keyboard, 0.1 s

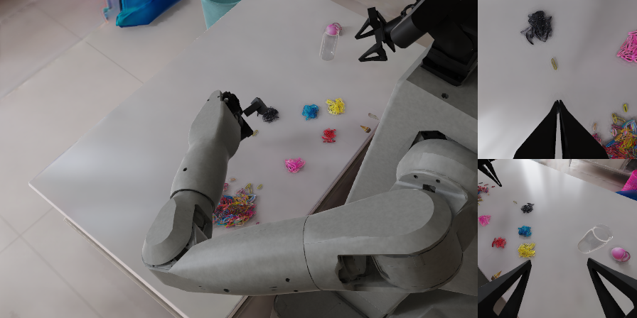R 373 1062 1049, -75 67 1, 1 0 100, 89. L 0 1144 779, 18 95 24, 56 10 -82, 4. Camera 1209, 0 85 52, 100 0 0

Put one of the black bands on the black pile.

L> d9 r1 w11 x3
